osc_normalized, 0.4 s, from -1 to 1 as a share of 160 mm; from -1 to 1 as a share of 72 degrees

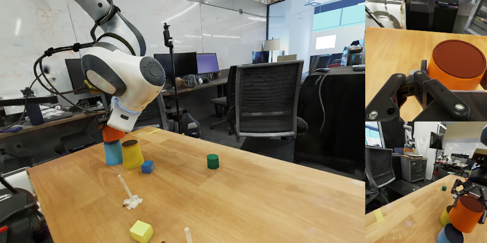R 480 192 160, -8 87 -48, 99 13 6, 66. Camera 289 -464 331, 60 75 -29, 76 -64 -10

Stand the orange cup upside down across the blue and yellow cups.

[-0.001, 0.001, -0.078, 0.005, -0.002, -0.004, 0.40]
